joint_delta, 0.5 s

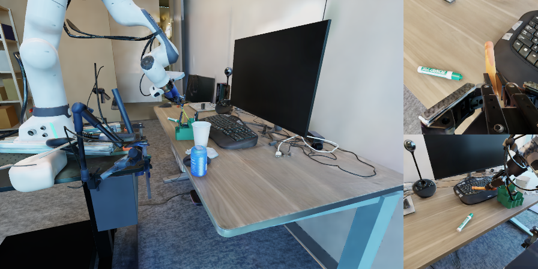R joints 21 19 -6 -131 120 154 38, 573 186 141, 52 53 -67, 70 -72 -2, 14. Camera 364 -967 372, 27 90 -34, 96 -28 1

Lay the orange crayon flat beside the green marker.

R515665500592638449369486
